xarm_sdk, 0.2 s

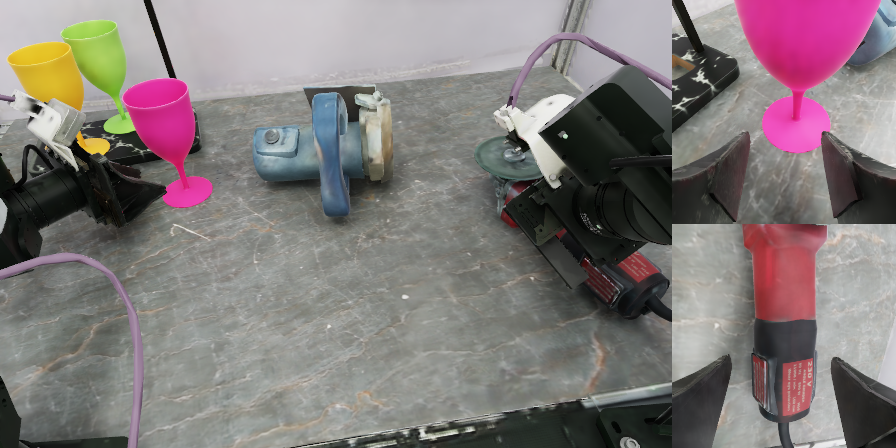R 197 -257 88, 73 -13 -67, 30 -82 49, 80. L 393 285 53, 73 -68 -5, -68 -73 -1, 59. Camera -144 24 441, 73 -2 -68, -6 -100 -4
right.set_servo_cartesian([196.6, -256.7, 88.4, 143.8, -34.2, 42.1])
right.set_gripper_position(777)
left.set_servo_cartesian([393.0, 284.7, 53.4, -168.9, -86.9, -53.9])
left.set_gripper_position(578)

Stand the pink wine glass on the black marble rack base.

right.set_servo_cartesian([196.4, -256.6, 88.1, 143.9, -34.1, 42.1])
right.set_gripper_position(779)
left.set_servo_cartesian([389.6, 275.1, 39.4, -186.0, -86.0, -41.3])
left.set_gripper_position(581)
